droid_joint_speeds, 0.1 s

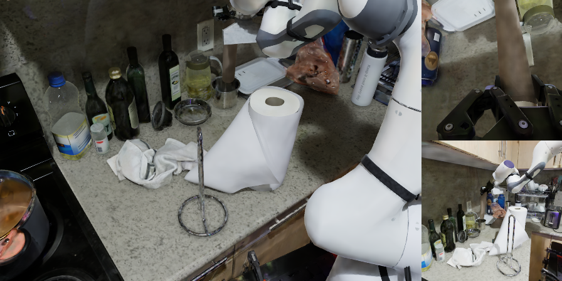R joints -39 18 27 -109 -75 171 69, 754 -135 349, 74 -24 -63, 30 95 0, 47. Camera -165 379 846, 66 -32 -69, -44 -90 0

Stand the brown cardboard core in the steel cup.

[0.08, 0.27, -0.04, 0.17, -0.02, -0.08, -0.02, 0.92]
